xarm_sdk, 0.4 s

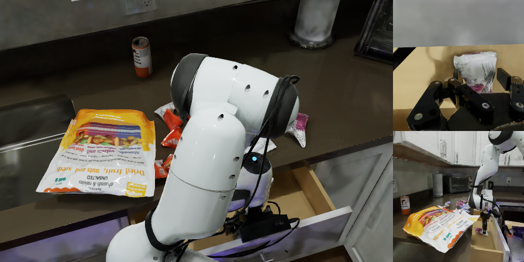R 293 -217 -152, 0 0 -100, -18 98 0, 70. Camera -316 -5 1047, 64 -7 -76, -12 -99 0
arm.set_servo_cartesian([292.5, -217.2, -151.8, -179.8, -0.2, -169.5])
arm.set_gripper_position(670)

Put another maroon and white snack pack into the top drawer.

arm.set_servo_cartesian([292.0, -215.8, -117.9, -179.8, -0.2, -169.5])
arm.set_gripper_position(834)
